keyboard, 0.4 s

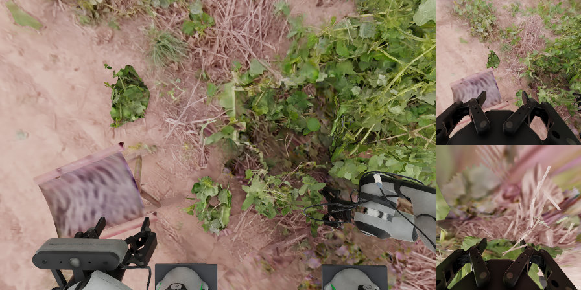R 377 1035 -212, -49 87 4, 3 6 -100, 84. L -207 523 -144, -1 88 47, 100 1 -1, 89. Camera 1055, -3 100 3, 100 3 0

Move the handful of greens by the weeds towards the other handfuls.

R> a16 f2 w2 k1 l1
